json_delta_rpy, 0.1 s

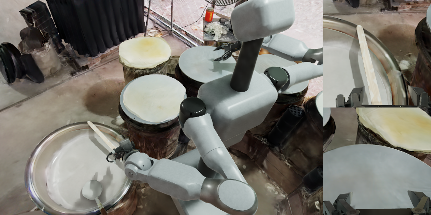R 476 -279 897, 55 56 -62, 80 -55 22, 82. L 148 485 838, 76 5 -65, 11 -99 5, 64. Camera -415 549 1785, 57 -29 -77, -44 -90 1

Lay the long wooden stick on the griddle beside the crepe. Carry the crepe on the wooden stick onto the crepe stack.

{"right": {"position": {"x": 0.5, "y": 6.5, "z": 3.2}, "rotation": {"roll": -0.7, "pitch": -0.4, "yaw": 1.4}, "grip": 0.88}, "left": {"position": {"x": -6.7, "y": 2.1, "z": -3.1}, "rotation": {"roll": 0.0, "pitch": 0.4, "yaw": 0.9}, "grip": 0.67}}
